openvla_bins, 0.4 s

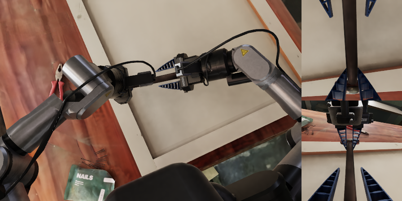R 35 -76 836, -86 17 47, -19 -98 0, 47. L -74 -52 862, 29 -4 96, 20 98 -2, 20. Camera 912, 0 -26 -96

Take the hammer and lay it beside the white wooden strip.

124 129 139 130 126 128 0 128 128 128 128 128 128 0
